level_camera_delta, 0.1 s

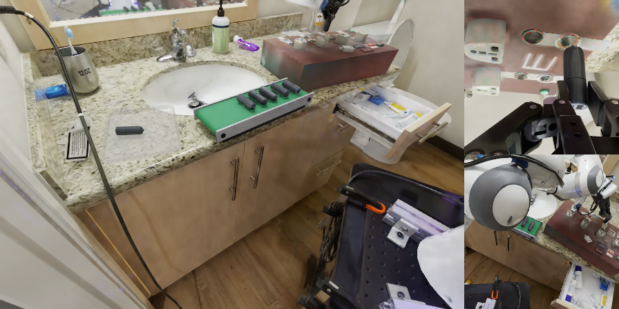R 354 196 919, 54 73 42, -60 -2 80, 21. Camera 354, 3 70 71, 100 -4 0

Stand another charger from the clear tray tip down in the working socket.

R508503504499499496479
